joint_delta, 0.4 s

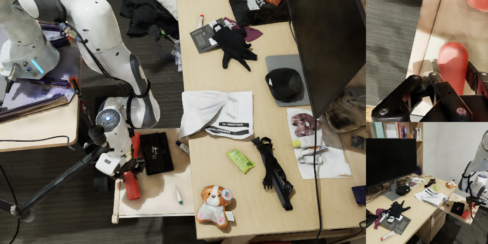R joints -32 53 -14 -118 59 175 -18, 301 -465 -47, 2 -18 -98, 98 18 -1, 38. Camera 460 -835 1071, 5 46 -89, 99 -11 -1

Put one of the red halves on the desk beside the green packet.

R520438481442497487502462
